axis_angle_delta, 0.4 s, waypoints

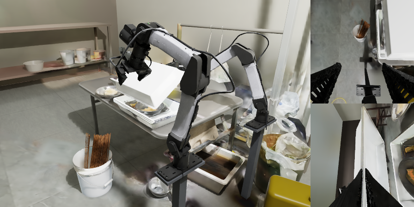R 491 -1 273, 59 81 6, -1 8 -100, 8. L 279 360 315, 50 3 -87, 0 -100 -3, 94. Camera -523 845 614, 72 -56 -40, -61 -79 0

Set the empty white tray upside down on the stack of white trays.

right position: 0.8 0.7 -3.2; rotation: 0.69 0.09 -0.72 1.7; gripper: 0.0
left position: 0.0 0.0 0.0
